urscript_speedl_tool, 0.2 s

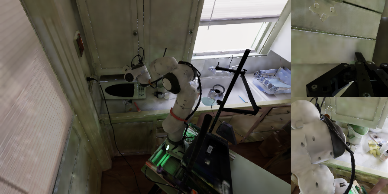R -94 813 1234, 7 40 91, 20 89 -40, 0. Camera 1197, 0 69 73, 100 0 0

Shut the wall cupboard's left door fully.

speedl(in_tool([0.009, 0.006, -0.013, 0.00, 0.00, 0.00]), a=5)
rq_move(255)
